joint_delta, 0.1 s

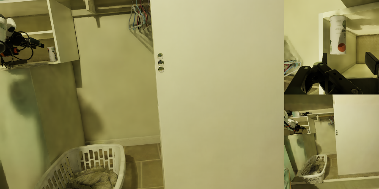R joints 48 15 16 -90 -80 134 91, 645 -480 918, 28 -90 -34, 95 30 -1, 68. Camera -591 -85 856, 70 -67 -24, -71 -70 -9

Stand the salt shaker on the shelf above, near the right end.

R542624497656503352509501
